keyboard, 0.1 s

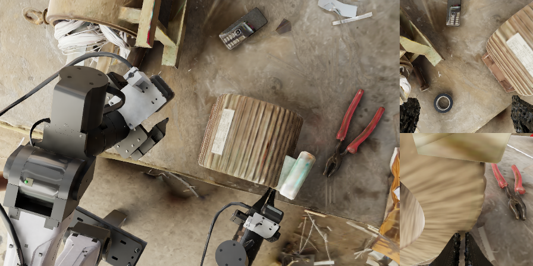R 171 885 -101, 48 31 82, 88 -11 -47, 8. L -73 671 69, 46 80 39, 64 0 -76, 79. Camera 967, 2 100 3, 100 -2 0

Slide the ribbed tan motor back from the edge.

R> f2 s1 k1 l1
